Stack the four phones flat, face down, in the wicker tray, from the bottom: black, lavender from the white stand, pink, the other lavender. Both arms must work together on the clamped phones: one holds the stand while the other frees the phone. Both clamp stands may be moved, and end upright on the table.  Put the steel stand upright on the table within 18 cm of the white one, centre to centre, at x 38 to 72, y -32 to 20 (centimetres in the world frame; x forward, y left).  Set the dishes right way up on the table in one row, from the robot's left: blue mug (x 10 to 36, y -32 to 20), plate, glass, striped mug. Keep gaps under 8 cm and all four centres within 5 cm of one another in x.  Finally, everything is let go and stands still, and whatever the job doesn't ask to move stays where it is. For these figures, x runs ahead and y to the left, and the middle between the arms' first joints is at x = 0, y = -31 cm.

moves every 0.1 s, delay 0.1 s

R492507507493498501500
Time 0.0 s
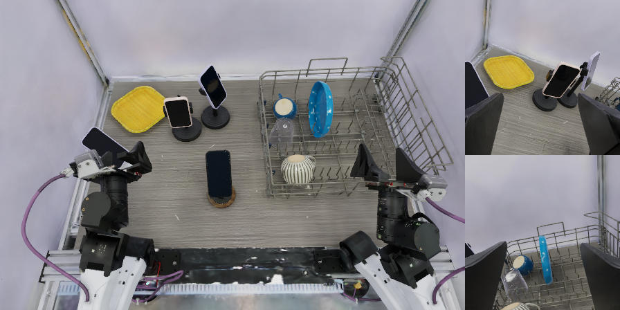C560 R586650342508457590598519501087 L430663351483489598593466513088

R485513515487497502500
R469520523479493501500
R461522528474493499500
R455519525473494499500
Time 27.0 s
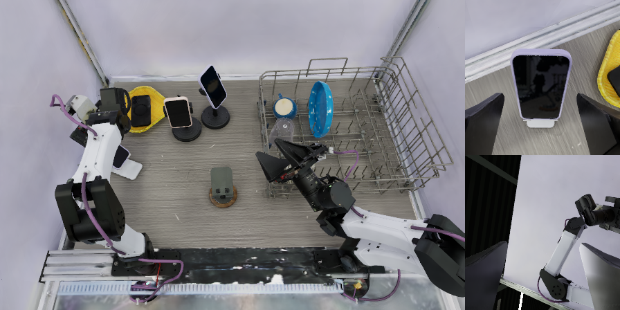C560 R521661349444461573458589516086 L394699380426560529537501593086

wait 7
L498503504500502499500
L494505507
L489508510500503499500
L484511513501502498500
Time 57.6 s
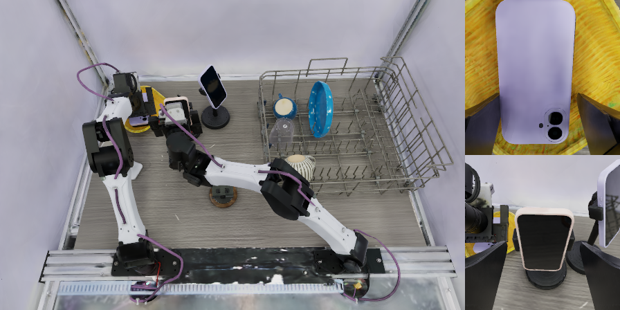C560 R455688398485493599599498515087 L408738435490578561598499518086

hold
R500501504 L500497497498500500500
R499502509501501500500 L501492494497500500500
R497503515501502500500 L501481494497500500500
R497508521 L501470495
R498512525499502497500 L500456501
R499514526498502496500 L499446506503500500500
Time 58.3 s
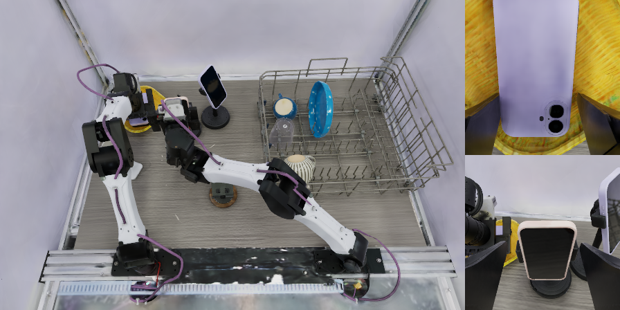C560 R454686403488491599599502513087 L408737433490581557598499518086

R498510524498501496500 L499453507504500501500
R496508521498499497500 L500466504504500501500
R496508515499498497500 L500481500
R496509511499498497500 L501488500
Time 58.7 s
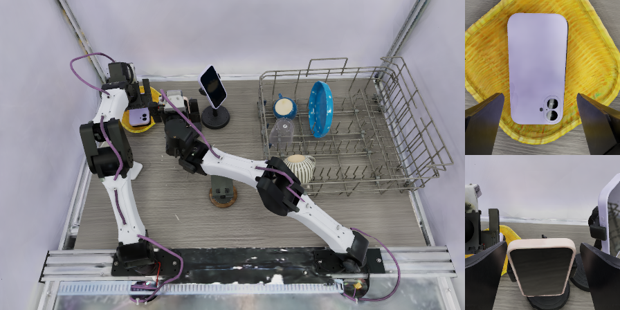C560 R455686409491491599600502510087 L407727436489579560598500518086

R496510506499498497500 L500490500
R495510503499498497500 L500489500
R496510502499498497500 L500489500
R496509502499498498500 L500489500
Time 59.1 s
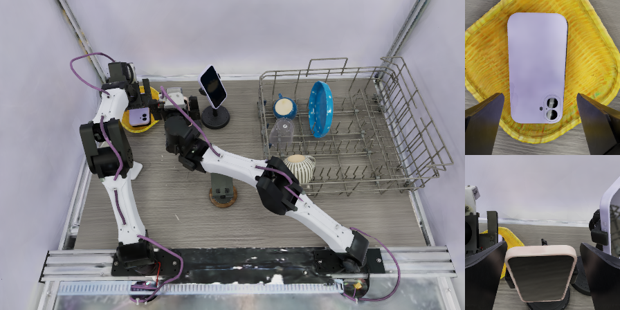C560 R454686411491490599600502510087 L408727435489579560598500518086

R496509502499498498500 L500489501
R496509502499498498500 L500488502
R497509501499498498500 L500489503
R498507501 L500491502
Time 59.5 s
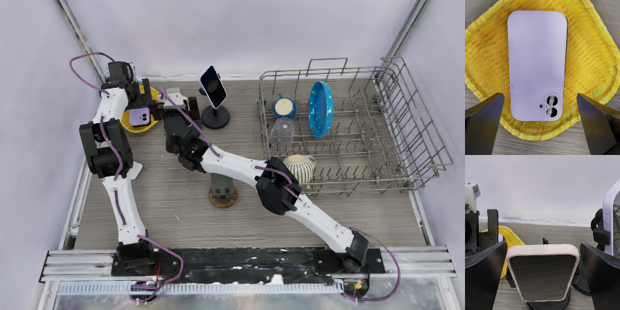C560 R454687411489491599599500511087 L408725435489579560598500518086

R500503501 L500496501
R501502501
R501502500 L500504500
R501502500 L500504500
